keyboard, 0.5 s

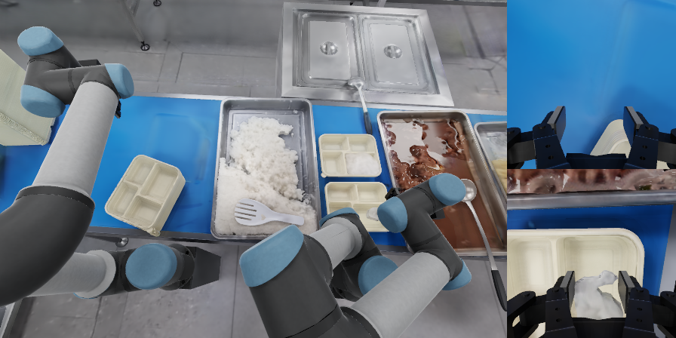R 467 851 179, 0 100 0, -1 0 -100, 39. L -477 702 474, 0 100 0, 99 0 12, 53. Camera 944, 1 93 37, 100 -1 0

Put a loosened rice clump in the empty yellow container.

R> f11 x39 L> x1
